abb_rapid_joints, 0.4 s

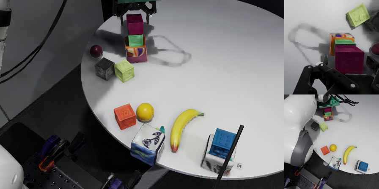R joints 6 37 9 -90 -7 127 -25, 681 160 161, -1 0 -100, -67 74 0, 88. Camera 17 -341 754, 53 37 -77, 58 -82 0
MoveAbsJ [5.8,36.7,8.9,-90.2,-6.6,126.7,-25.1], vmax, fine, tool0;
g_MoveTo 88.2;

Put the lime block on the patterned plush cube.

MoveAbsJ [3.9,26.2,10.6,-93.8,-5.0,120.1,-31.1], vmax, fine, tool0;
g_MoveTo 77.8;
